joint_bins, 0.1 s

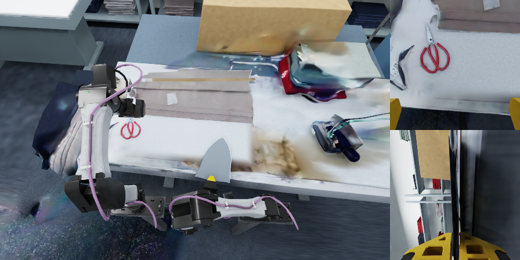R joints 99 154 61 -90 73 -88, 127 -42 5, 99 -13 1, 1 -1 -100, 2. L joints 9 74 84 -73 4 8, 286 285 271, 46 0 -89, 0 -100 0, 92. Camera -164 12 926, 50 3 -87, 5 -100 0

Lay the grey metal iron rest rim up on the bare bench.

128 125 127 128 128 125 0 128 128 128 128 128 128 255
